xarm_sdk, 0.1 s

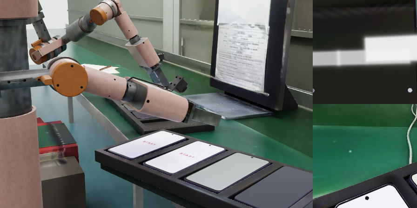R 368 -416 115, 94 -1 -35, 0 -100 2, 78. L 503 132 74, 51 -9 -86, -4 -100 8, 75. Camera -8 -1112 330, 36 90 -24, 93 -37 0
right.set_servo_cartesian([368.5, -416.5, 115.0, 176.2, -69.5, 3.7])
right.set_gripper_position(850)
left.set_servo_cartesian([502.7, 131.6, 74.2, 174.7, -30.6, 0.3])
left.set_gripper_position(818)

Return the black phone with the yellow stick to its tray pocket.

right.set_servo_cartesian([368.5, -416.6, 115.1, 176.3, -69.5, 3.7])
left.set_servo_cartesian([471.5, 148.2, 67.4, 174.8, -31.1, 0.1])
left.set_gripper_position(627)
